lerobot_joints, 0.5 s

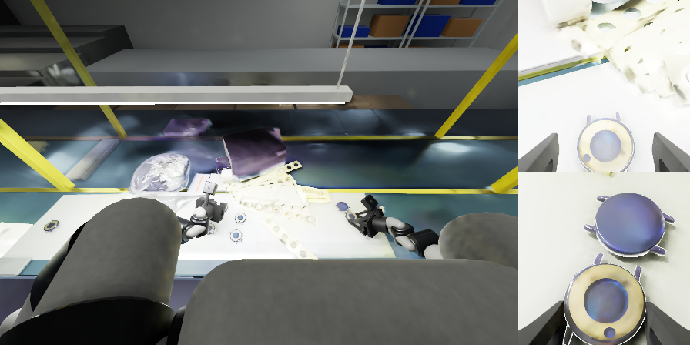R joints 22 49 7 -98 16 9 -39, 451 -330 14, 59 44 -67, 60 -80 0, 47. L joints 12 53 -19 -111 36 13 5, 492 226 64, 78 -24 -58, -30 -95 0, 56. Torso joints 706. Base. Camera 63 59 685, 70 1 -72, 0 -100 -1
{"right_j1.pos": 22.3, "right_j2.pos": 49.0, "right_j3.pos": 6.6, "right_j4.pos": -98.2, "right_j5.pos": 15.7, "right_j6.pos": 8.6, "right_j7.pos": -39.1, "right_grip.pos": 52, "left_j1.pos": 12.4, "left_j2.pos": 53.0, "left_j3.pos": -18.5, "left_j4.pos": -111.2, "left_j5.pos": 36.5, "left_j6.pos": 13.4, "left_j7.pos": 4.9, "left_grip.pos": 62, "t1.pos": 706.3, "forward.pos": 0.0, "left.pos": 0.0, "turn_left.pos": 0.0}

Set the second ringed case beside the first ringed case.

{"right_j1.pos": 25.6, "right_j2.pos": 53.3, "right_j3.pos": 10.8, "right_j4.pos": -106.8, "right_j5.pos": 20.1, "right_j6.pos": 13.3, "right_j7.pos": -38.8, "right_grip.pos": 47, "left_j1.pos": 12.4, "left_j2.pos": 57.3, "left_j3.pos": -21.0, "left_j4.pos": -113.5, "left_j5.pos": 32.2, "left_j6.pos": 11.2, "left_j7.pos": -4.5, "left_grip.pos": 68, "t1.pos": 706.3, "forward.pos": 0.0, "left.pos": 0.0, "turn_left.pos": 0.0}
